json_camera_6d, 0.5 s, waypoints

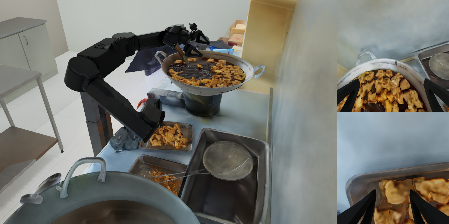R -71 77 1475, 4 72 70, 97 15 -21, 53. L 181 -320 1252, 88 47 -7, -43 74 -52, 99. Camera 924, 0 -83 -56
{"right": {"position": [-0.071, 0.077, 1.475], "rotation": [0.255, -0.682, 0.685, 0.966, 0.147, -0.213], "gripper": 0.053}, "left": {"position": [0.181, -0.320, 1.252], "rotation": [0.195, -0.487, -0.851, -0.431, 0.737, -0.521], "gripper": 0.099}}

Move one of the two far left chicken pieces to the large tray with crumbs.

{"right": {"position": [-0.072, 0.084, 1.480], "rotation": [0.257, -0.679, 0.687, 0.966, 0.150, -0.212], "gripper": 0.055}, "left": {"position": [0.181, -0.320, 1.252], "rotation": [0.195, -0.487, -0.851, -0.431, 0.737, -0.521], "gripper": 0.099}}
